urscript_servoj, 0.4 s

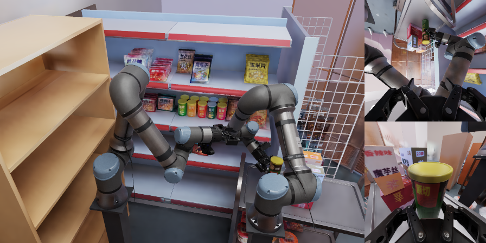R joints -70 -139 -99 -94 67 167, 415 -463 150, -64 -64 -43, -71 70 2, 68. L joints -2 -75 133 -221 -56 169, 261 -211 508, 53 -81 -26, 84 55 0, 88. Camera -843 -132 1272, 83 14 -54, 17 -99 0
servoj([-1.2222, -2.4228, -1.7266, -1.6420, 1.1769, 2.9177]) # right
rq_move(58) # right
servoj([-0.0398, -1.3041, 2.3224, -3.8494, -0.9723, 2.9582]) # left
rq_move(0) # left

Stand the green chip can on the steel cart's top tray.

servoj([-1.2217, -2.4350, -1.7226, -1.6327, 1.1789, 2.9191]) # right
rq_move(174) # right
rq_move(1) # left
